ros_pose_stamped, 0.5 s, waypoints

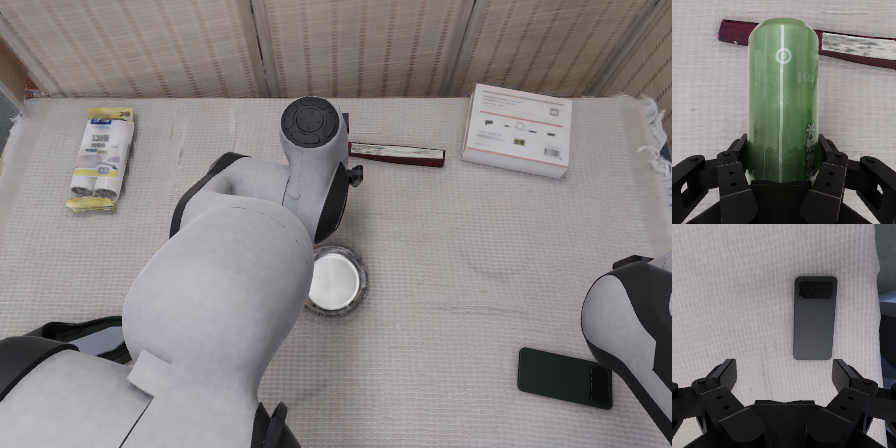R 368 -379 183, 0 0 -100, -98 21 0, 85. L 644 31 87, 26 -2 -96, 0 -100 2, 54. Camera 226 -1 861, 40 1 -92, 0 -100 -1
right_pose: {position: {x: 0.3676, y: -0.3787, z: 0.1826}, orientation: {x: 0.628, y: -0.778, z: 0.000, w: 0.000}}
right_gripper: {position: 0.0847}
left_pose: {position: {x: 0.6441, y: 0.0308, z: 0.0872}, orientation: {x: 0.991, y: 0.001, z: 0.133, w: 0.009}}
left_gripper: {position: 0.0543}

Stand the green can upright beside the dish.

right_pose: {position: {x: 0.3676, y: -0.3787, z: 0.1826}, orientation: {x: 0.627, y: -0.779, z: 0.000, w: 0.000}}
right_gripper: {position: 0.0850}
left_pose: {position: {x: 0.6369, y: 0.0349, z: 0.0968}, orientation: {x: 0.992, y: 0.002, z: 0.130, w: 0.000}}
left_gripper: {position: 0.0143}
